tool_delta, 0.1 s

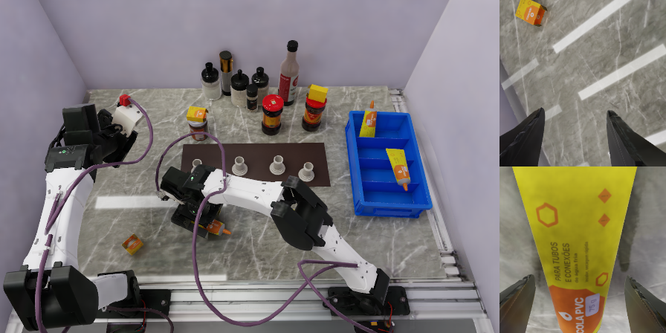R -119 937 392, -16 99 7, 41 0 91, 66. L -336 723 520, 10 64 76, 80 41 -45, 49. Camera 957, 0 85 53, 100 0 0

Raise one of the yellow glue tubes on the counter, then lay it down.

R500500500500500500499 L500500500500500500499
